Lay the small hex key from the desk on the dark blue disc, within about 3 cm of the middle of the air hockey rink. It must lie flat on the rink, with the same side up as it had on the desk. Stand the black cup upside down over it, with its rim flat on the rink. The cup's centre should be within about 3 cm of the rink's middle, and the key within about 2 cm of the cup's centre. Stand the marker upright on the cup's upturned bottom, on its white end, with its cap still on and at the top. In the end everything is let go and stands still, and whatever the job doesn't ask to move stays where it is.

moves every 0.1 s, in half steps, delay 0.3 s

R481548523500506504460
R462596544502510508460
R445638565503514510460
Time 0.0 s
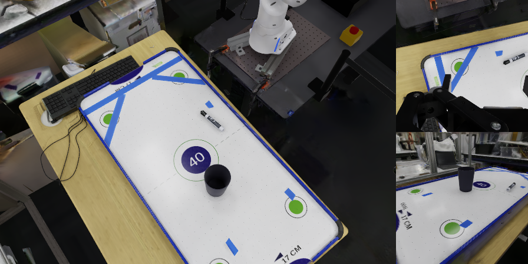C563 R486676467527596495539485409088e578613514

R440660579505516512465
R440666583505514514475
R440664583507514514486
R442660583507514514500
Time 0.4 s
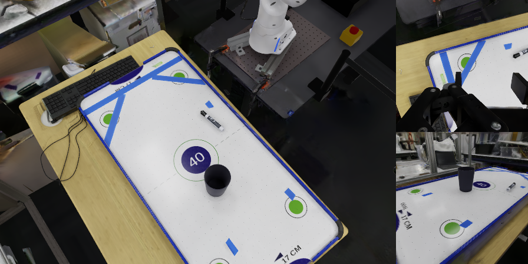C563 R479691473522597494533486407054e577613514

R440658581507512514500
R438658581507512514500
R436658583509512514500
R436660583509512512500
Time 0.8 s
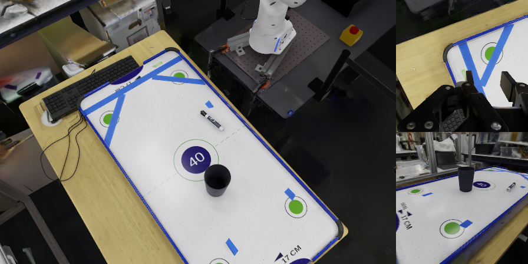C563 R471713483516598493526489404040e572613512

R434660579509514512500
R432662578507514512500
R430662576507514512500
R428664580506514510500
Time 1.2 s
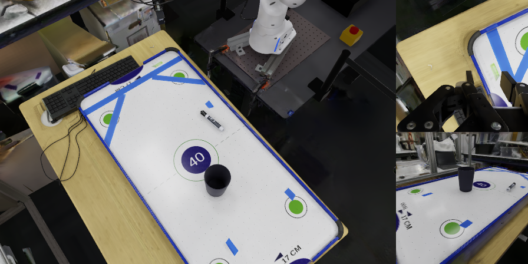C563 R461740496508600497518495402040e558614505

R428664582506512510500
R422656582506508508500
R418650578504504506500
R427630560
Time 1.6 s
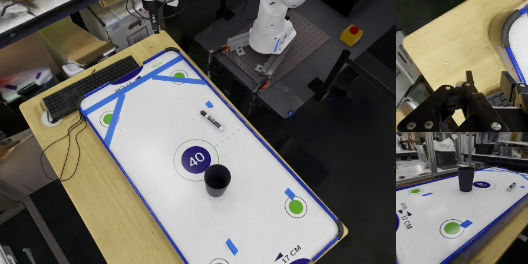C563 R453763507502600498510498401040e539621497

R438612543
R455572522
R466538508
R474512499
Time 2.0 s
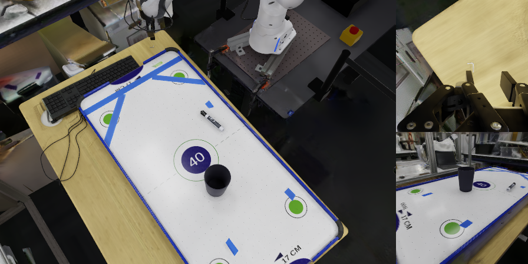C563 R446784517501600501508501400040e522632493

R478498495
R482494497
R488496499
R496498502
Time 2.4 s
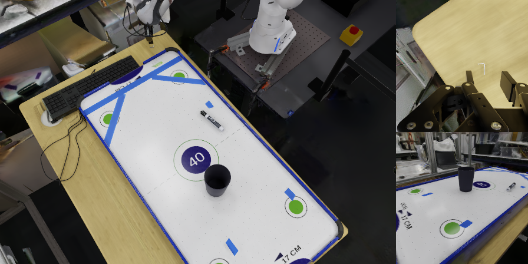C563 R443789518501600502508501400040e516638493

hold
hold
hold
hold
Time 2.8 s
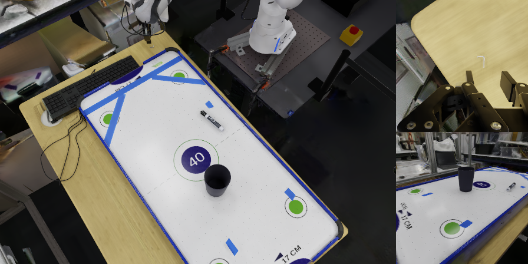C563 R441788519500600500508500400040e515638494

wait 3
R518522501
R534544504
R532556504
R524562507
R510554505
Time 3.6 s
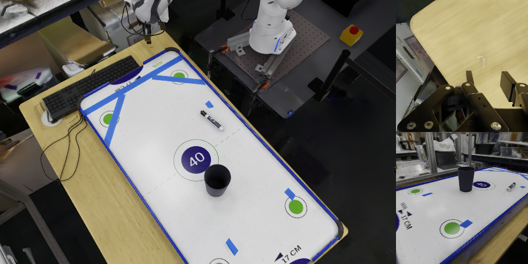C563 R442790518499600500508500400040e515639494

R502544504
R496534504
R490526503
R490522504
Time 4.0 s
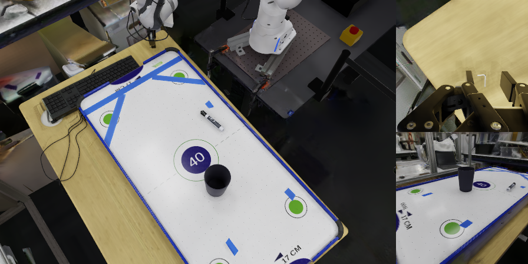C563 R446797518500600500508500400040e512641495

R490520504
R490518504
R490518503
R490518503
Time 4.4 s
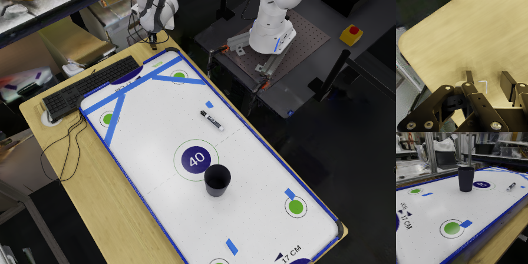C563 R446800518500600500508500400040e511643495

R492518502
R492516502
R492514504
R492514504
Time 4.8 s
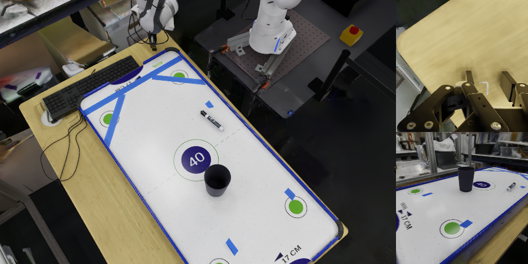C563 R446801518500600500508500400040e510644495

R494514504
R494514502
R496514502
R496514502
R498514502
R498514502
R500514502
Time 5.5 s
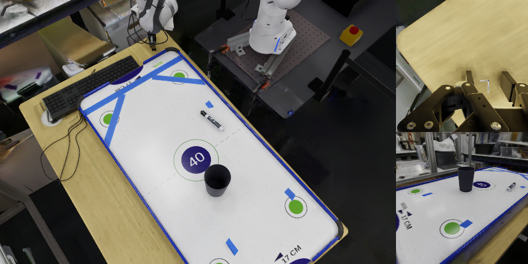C563 R445801519499600500508500400040e510644495

R500514502
R500514502
R502514502
R502508502502500498460
R502502502502500498460
R502502500502500498463
R506504498500500496474
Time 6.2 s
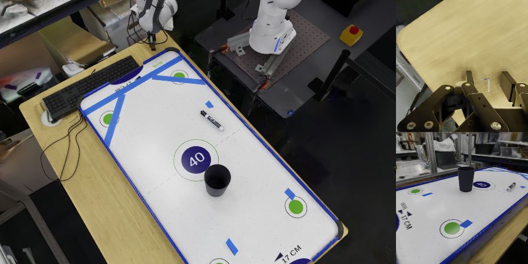C563 R445801519499600500508500400037e510644495

R508504496500500496484
R508498496500500496489
R508498496500500496489
R508498496500500496489
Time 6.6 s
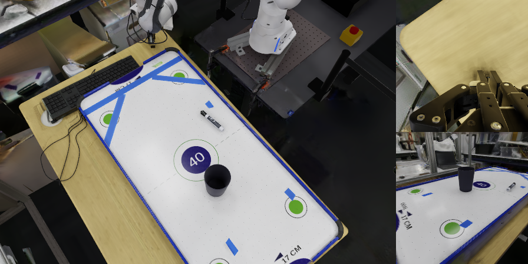C563 R444800519498600500508500400011e510644495

R508462496
R508426494
R515382473500484496490
R523346449500468496490
R544326418500450496490
R563320397498438496490
R580342376498432496490
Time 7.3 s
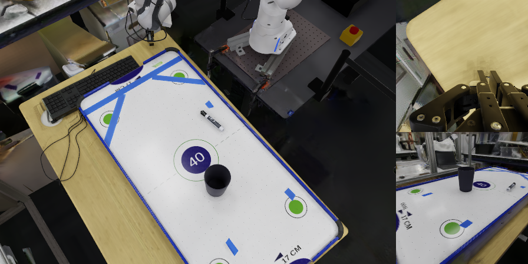C563 R442792518499600501515501401011e515639494

R589368367498428496490
R597410355500424496490
R598442347500424496490
R598468339500422498490
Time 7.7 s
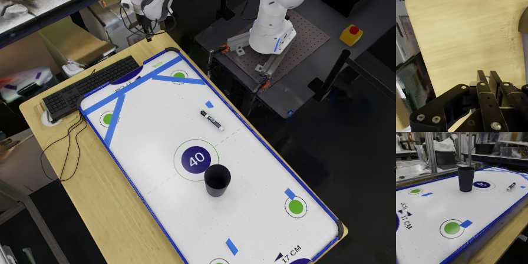C563 R446770501499600501547501412011e530626492

R596480335502422498490
R590486337502422498490
R584486338502422500490
R578484340502422502490
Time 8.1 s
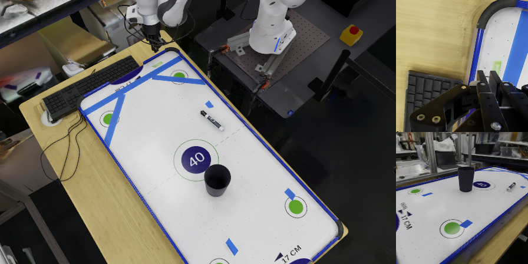C563 R457765475500600500577500436011e541621491

R574484342502422502490
R568482342502422502490
R562482343502422502490
R558486341504422502490
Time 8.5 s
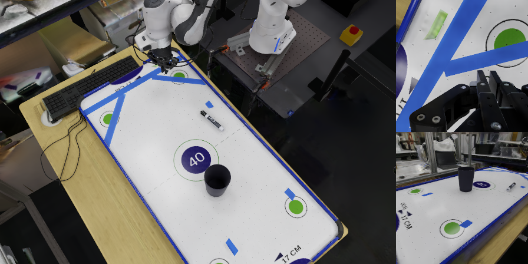C563 R469765448501600499596499472011e545620486

R556494341504424502490
R554498339506424502490
R552502339506422500490
R550502337508422500490
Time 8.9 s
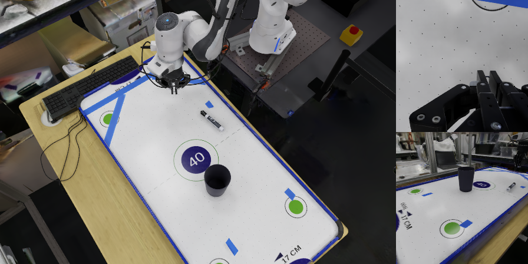C563 R479763421499600497599501511011e547621480

R548502335508422502490
R546504333506424502490
R546504333506424502490
R537520354506438504490
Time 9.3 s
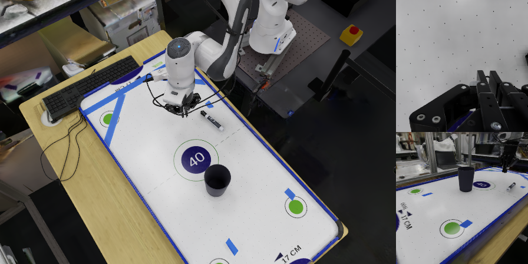C563 R489763395500600497587501549011e545626471

R526536375506452504490
R512552413508472504490
R503562442508484504490
R494558470508492504490
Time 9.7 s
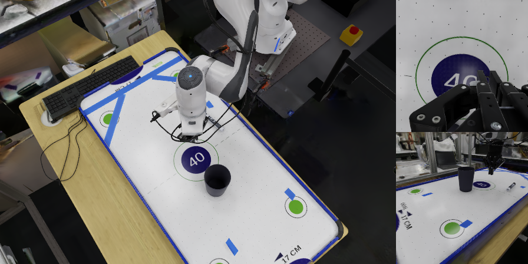C563 R498765372501600496567502574011e542633461

R489548487506494504490
R488530495506496506490
R488518497504496506490
R488510499502496508490
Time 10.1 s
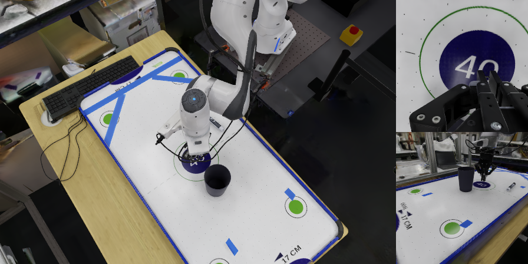C563 R500774365503600498563500578011e539640454

R490508499502498508490
R490506501502498508490
R490504501502498508490
R490504501502498508490
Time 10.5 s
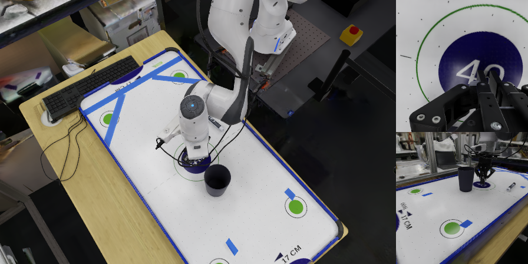C563 R499778364503600499562499578011e538643452

R488504501502498508490
R488500499502498508490
R488500501502498508490
R490500501502498508490
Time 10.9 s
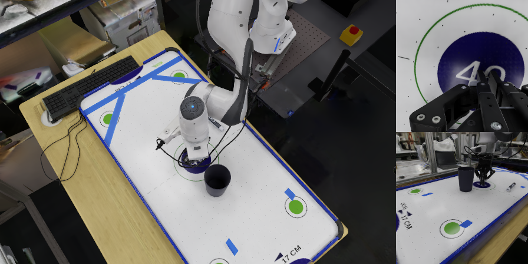C563 R500779364503600499562499578011e537644451

R490500501502498508490
R490500501502498508490
R492500500502498508490
R494500500
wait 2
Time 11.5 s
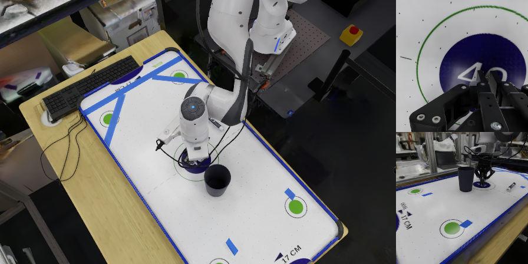C563 R498779364501600499561500579011e538644451

hold
hold
hold
hold
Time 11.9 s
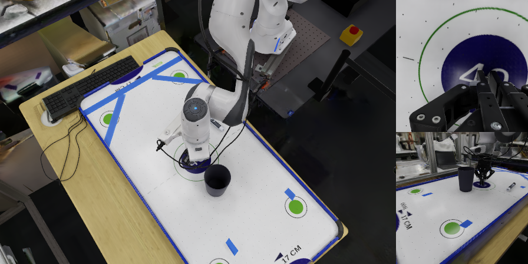C563 R498779364499600500561501579011e538644451

hold
R502494502500500498514
R502488500500498498505
R502478500500498498512
R502468500
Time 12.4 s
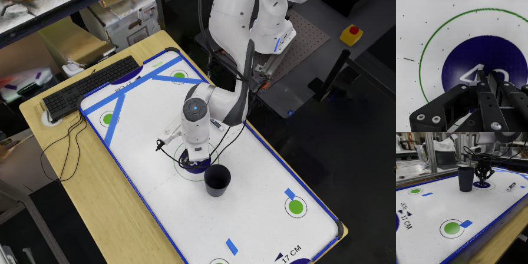C563 R498779364499600500561501579011e538644451

R506426498502496502540
R510386499506492504540
R530344492519476523540
R547318488530462539540
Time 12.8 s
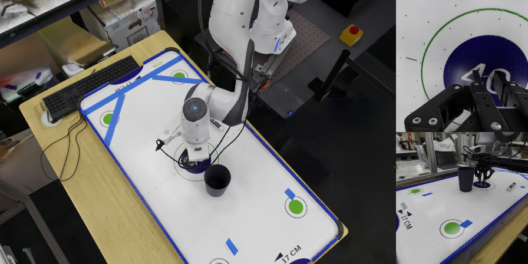C563 R497777363499600499561502579025e540643451

R565310479535454554540
R573314476535450564533
R584352466530448569523
R592388457526448571513
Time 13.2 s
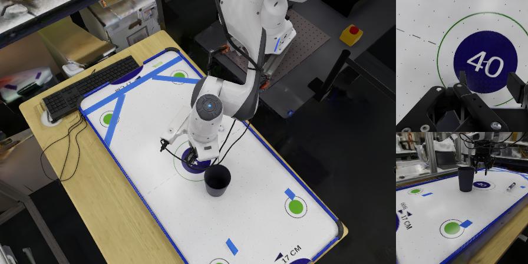C563 R501756359481598508547502588065e548637453

R598454449520450571500
R597506445516452571500
R586566450512452572500
R572610456508454572500
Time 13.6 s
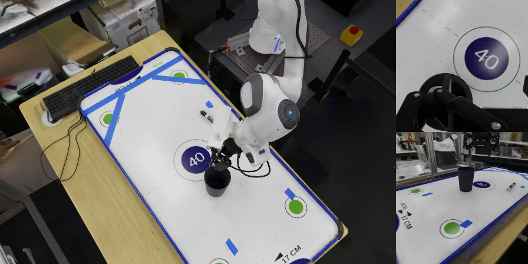C563 R515736350443582507518503598088e562633452

R542626466503460564500
R521622471499468554500
R487594479500480536500
R461566484499492520500
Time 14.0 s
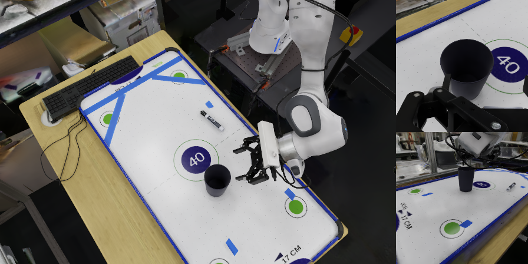C563 R530749341418556490489502599088e572640444

R459526486499500510500
R469500488
R486490491
R496490494
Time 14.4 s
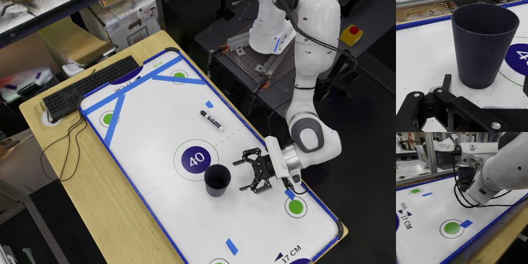C563 R528764339412543482480500598088e577650436

R496494498
R496496502
R496498504
R498500506
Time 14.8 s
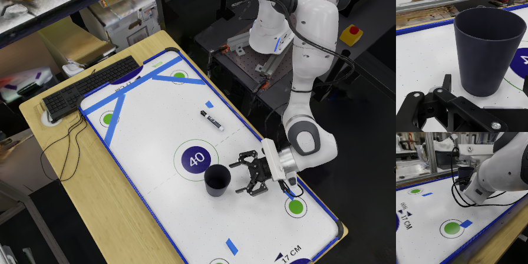C563 R526763338411542481480501598088e577652435

R500500504
R502500504
R502498504
R502498504
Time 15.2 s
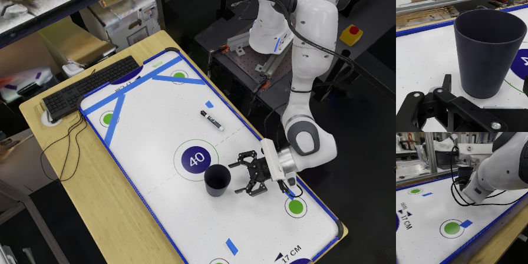C563 R526763338411542482480502598088e576652435

R500498504
R500496504
hold
hold
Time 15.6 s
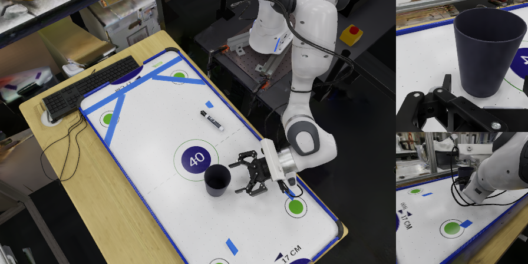C563 R526763338411542482480501598088e576652435

R480508495
R459518490
R447524485
R445532479
R453538476
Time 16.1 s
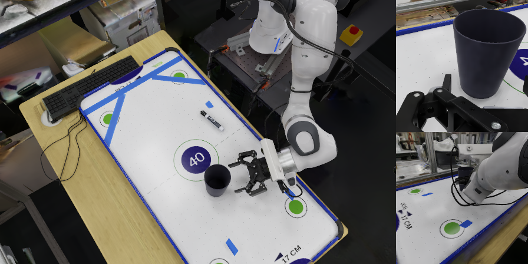C563 R524763338411542483481500598088e575652435

R459538474
R465534472500492500500
R469530472498492500500
R473526473498492500500
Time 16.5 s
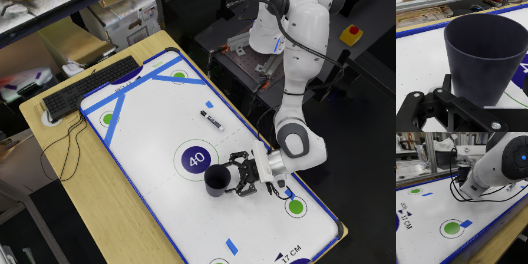C563 R516765338411543486484500599088e572654433

R475524475498492502500
R481522481498492502500
R485520487498492502500
R489518487498492500500
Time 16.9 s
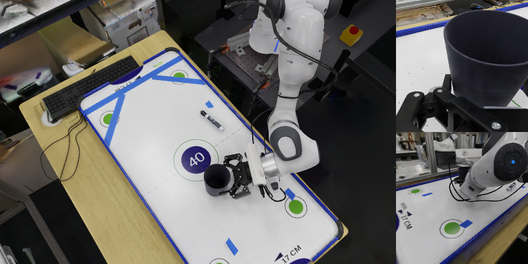C563 R512767337411543486484500599088e571656432

R493514486498492500500
R495512484498492500500
R495512486498492500500
R495512486498492500500
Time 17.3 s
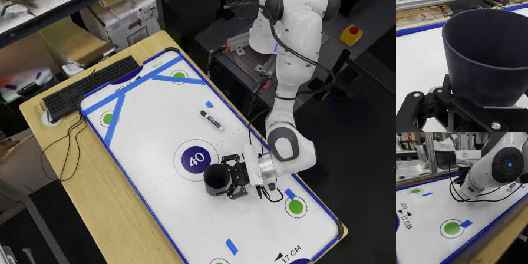C563 R511768337411543486484499599088e570657432

R495512486498492500500
R495512488
R500508492
R502504494
R504500496
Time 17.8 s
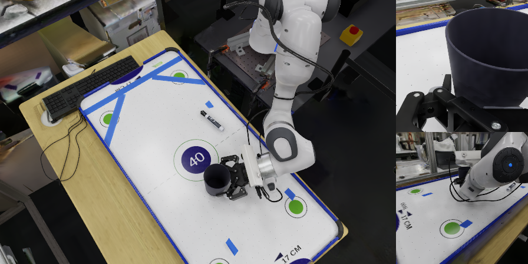C563 R510769336411543483481499598088e570658432

R504498496
R502498498
hold
hold
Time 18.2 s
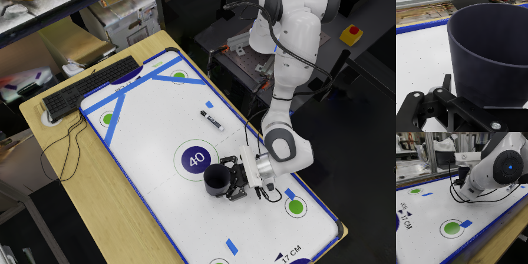C563 R510770336411543482480499598088e570658432

hold
hold
hold
hold
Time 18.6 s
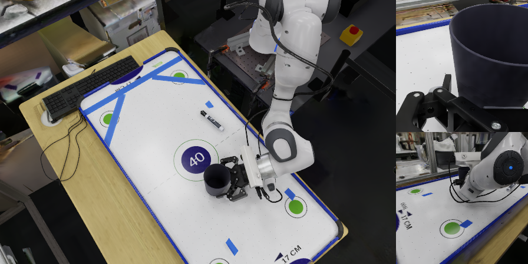C563 R510770335411542482480500598088e570658431

R500500500500502500460
R500500500500502500460
R500500502500502500460
R500500502500502500460
R502478502500502498460
R502454502500502496460
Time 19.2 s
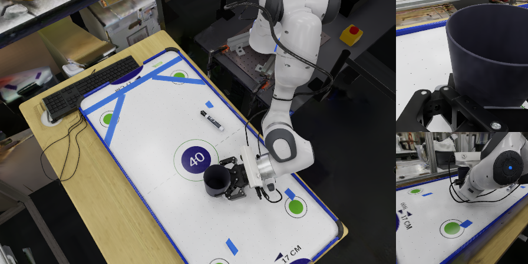C563 R510770335411542482480500598078e570658431

R510446501505506478490
R518442505508512460490
R526450507511516437490
R530454504512516425490
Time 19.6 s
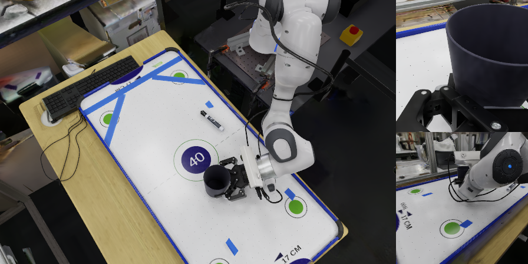C563 R510768334412543482481501598078e569657432

R532462502512516419490
R536468500510516415490
R542478498506514416490
R548486496502514416490
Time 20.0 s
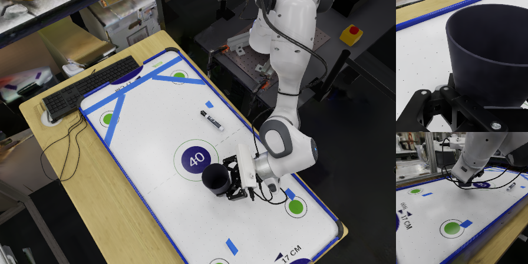C563 R514763334428570494492501600078e563651436

R552494491498514416490
R554498489496516416490
R555504485494516416490
R555510481492518416490
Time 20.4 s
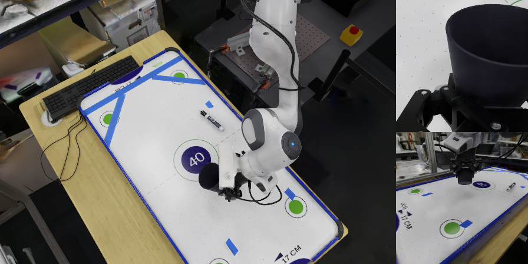C563 R519761334463593501504500600078e552649440

R553516483490516420490
R549520483490512424490
R539522486491506434490
R531524486489502444490
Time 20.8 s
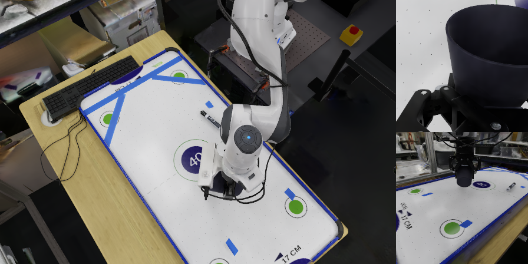C563 R525763333502600499517501599078e542652443

R525512487492498462490
R523500489495496476490
R523486489495494484490
R524478491497492488490
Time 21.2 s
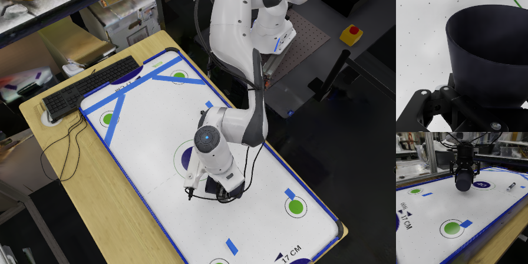C563 R528769333528596494522500597078e533658444

R522476495497492490490
R516478497498494492490
R512484497498494494490
R506490502
